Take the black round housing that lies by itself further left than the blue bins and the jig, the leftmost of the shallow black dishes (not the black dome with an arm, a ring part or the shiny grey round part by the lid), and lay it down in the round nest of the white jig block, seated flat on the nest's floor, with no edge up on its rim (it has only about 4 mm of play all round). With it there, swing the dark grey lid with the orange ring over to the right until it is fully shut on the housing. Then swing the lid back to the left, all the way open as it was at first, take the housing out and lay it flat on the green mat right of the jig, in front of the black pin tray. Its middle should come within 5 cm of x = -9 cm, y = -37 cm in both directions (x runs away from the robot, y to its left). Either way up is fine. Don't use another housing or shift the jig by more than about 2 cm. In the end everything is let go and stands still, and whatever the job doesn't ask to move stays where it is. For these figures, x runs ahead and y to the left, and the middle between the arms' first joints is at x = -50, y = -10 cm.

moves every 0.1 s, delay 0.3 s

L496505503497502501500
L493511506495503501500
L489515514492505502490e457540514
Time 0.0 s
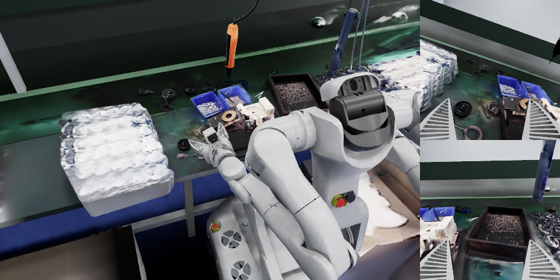C544 R620723529469536588595503532119e654682369 L498721489470534589586469540119e564684339

L484520518489507503490e440552525
L484520522488510505488
L483521523488509505493
L487513517492506503500
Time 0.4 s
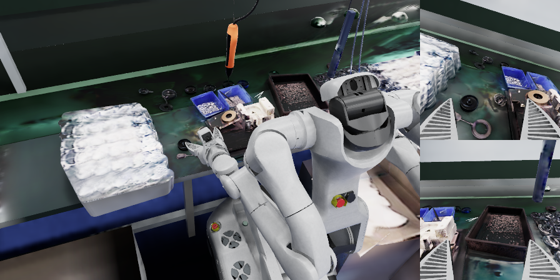C544 R620723529469536588595503532119e654682369 L494728491474543586588475540111e555694343

L486512516492506503493
L484521517489507503492e435510533
L486514515492505503500e440497519
L482512510492504504493
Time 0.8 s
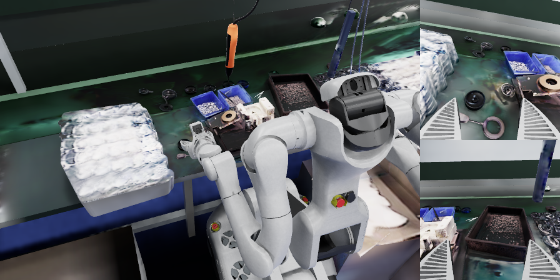C544 R620723529469536588595503532119e654682369 L488737497480555581593485533099e533710357

L485515509491505503493
L482514509492505504500
L486512508494504504500
L493507504496502502500
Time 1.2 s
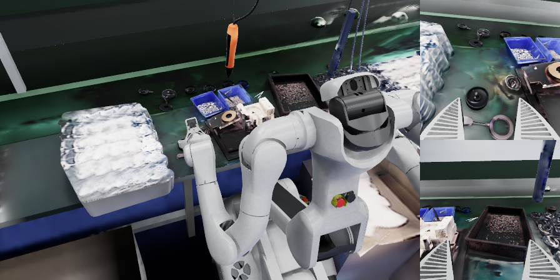C544 R620723529469536588595503532119e654682369 L484744503485565575596490527087e511709365

L495505503497501501495e479486504
L494507503497502501495e478484504
L492506503497502502500
L495506503497501501500
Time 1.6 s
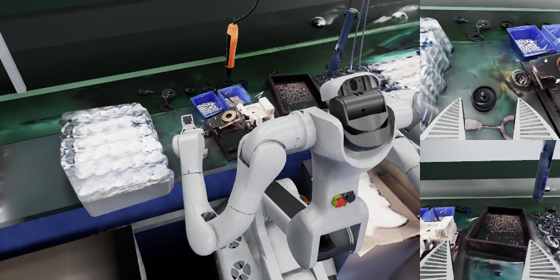C544 R620723529469536588595503532119e654682369 L480747505487570570597496523084e498705369

L497505503497501501500e482484504
L497504503e478478501
L493504501498501501500
L496506501497502501500
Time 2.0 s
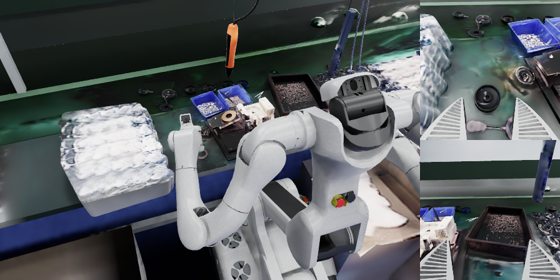C544 R620723529469536588595503532119e654682369 L478750506487572568598498521081e492700371

L498503501
Le493491500
Le495492498
L498501499
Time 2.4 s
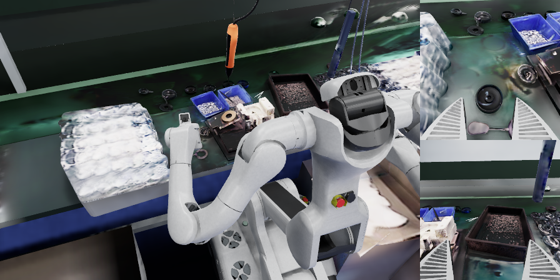C544 R620723529469536588595503532119e654682369 L476751507487574566598499519081e486695372

hold
hold
hold
hold
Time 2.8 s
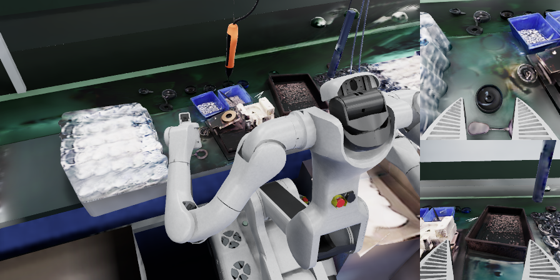C544 R620723529469536588595503532119e654682369 L476751507488574566598500519081e484693373

hold
L499506504498499499500
L499512508495499499500
L497512511495500499500e481487522
L495508512497501500500e479479516
L491507509498500501500
L496506507
L498504507499500500500e488483508
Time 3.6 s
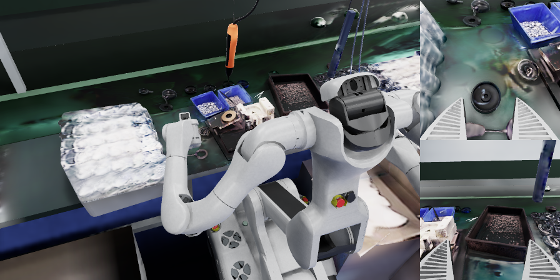C544 R620723529469536588595503532119e654682369 L477757510490579561598498519081e481692379

L498504506e486477507
L494502505
L498504503
L499504504e494490504
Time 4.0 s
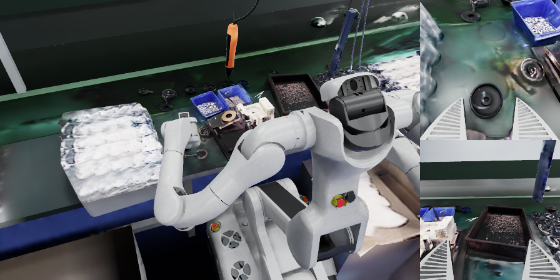C544 R620723529469536588595503532119e654682369 L476760512490580559598498519081e476687382

L499503505e493488505
L499502503
L500501501500500500465
L500500501500500500465
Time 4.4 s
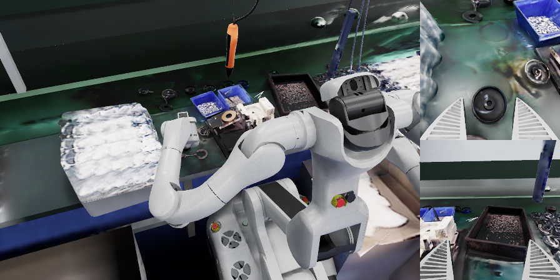C544 R620723529469536588595503532119e654682369 L475761514489580559598499520081e474682384

L501500501500500500485
L500499501500500500492
L500499501500500500492
L500500500500500500492
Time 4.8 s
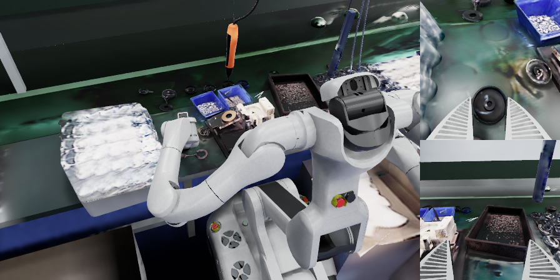C544 R620723529469536588595503532119e654682369 L475762514489580559598499520054e473681384

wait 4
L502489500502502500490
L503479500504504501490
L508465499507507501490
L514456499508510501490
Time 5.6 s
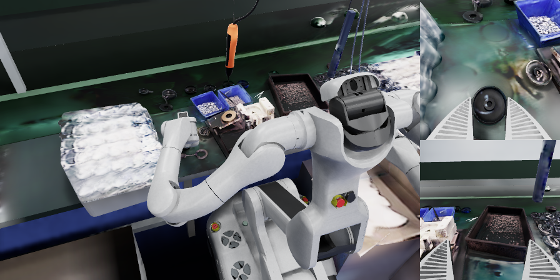C544 R620723529469536588595503532119e654682369 L475761515489579560598499520054e473680384

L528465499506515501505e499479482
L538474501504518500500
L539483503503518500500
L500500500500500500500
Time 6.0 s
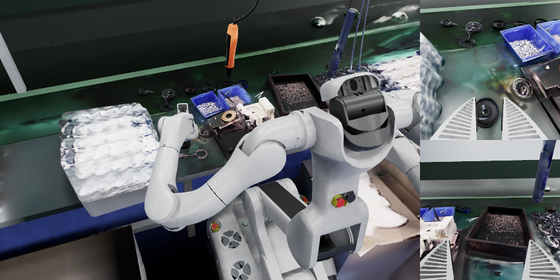C544 R620723529469536588595503532119e654682369 L478744516496572569600499508042e473676377

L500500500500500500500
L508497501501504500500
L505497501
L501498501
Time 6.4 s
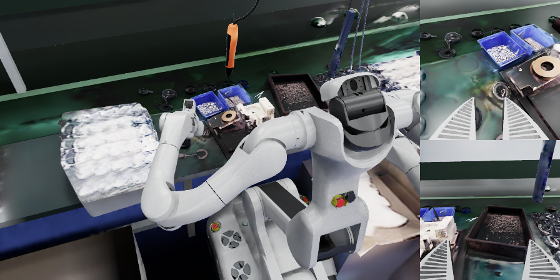C544 R620723529469536588595503532119e654682369 L486740517505570571600498494044e472671375

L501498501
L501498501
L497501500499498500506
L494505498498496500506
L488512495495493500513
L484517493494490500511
